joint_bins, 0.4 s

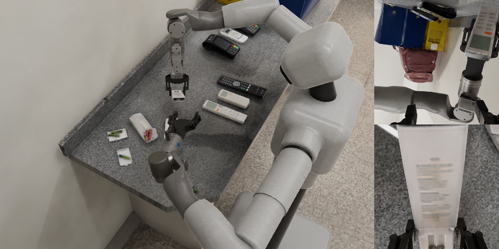R joints 105 15 -121 -52 48 -6 78, 505 -57 94, -16 32 -93, 85 52 3, 45. L joints -81 84 90 -112 94 -11 48, 374 118 209, 20 -96 -22, 94 25 -23, 67. Camera -9 853 1169, 29 -56 -77, -89 -46 0

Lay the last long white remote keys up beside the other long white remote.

124 143 126 115 179 130 124 110 128 128 128 128 128 128 128 239
